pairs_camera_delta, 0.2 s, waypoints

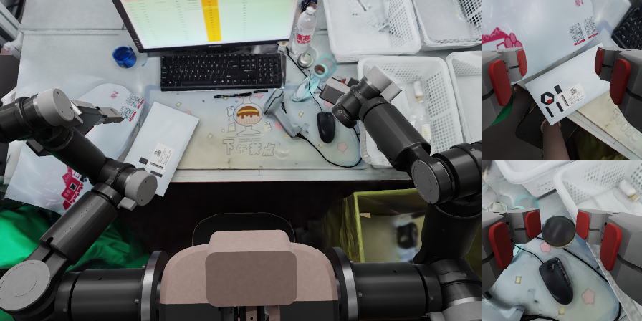R 356 -235 1065, 33 -34 88, 86 49 -14, 46. L -406 -90 980, 0 -7 100, 76 -65 -4, 105. Camera 1121, 0 -26 -97

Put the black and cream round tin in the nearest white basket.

R: position x=+52 y=+11 z=-6 rotation rx=-0.9 ry=-3.0 rz=-9.1 grip=-1 | L: position x=+0 y=+0 z=+0 grip=+1
